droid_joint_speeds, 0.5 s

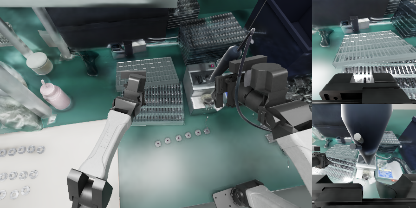R joints -1 71 72 -41 -1 1, 335 -330 246, 77 -6 -64, -9 -100 -2, 74. L joints -33 147 137 -39 -13 -14, 508 -56 70, 65 -21 -73, -32 -95 -1, 11. Camera 150 -13 788, 39 -14 -91, -35 -94 0

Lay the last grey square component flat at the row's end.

[0.00, 0.00, 0.00, 0.00, 0.00, 0.00, 0.00, 0.00, 0.01, 0.01, 0.00, 0.00, 0.00, 0.86]
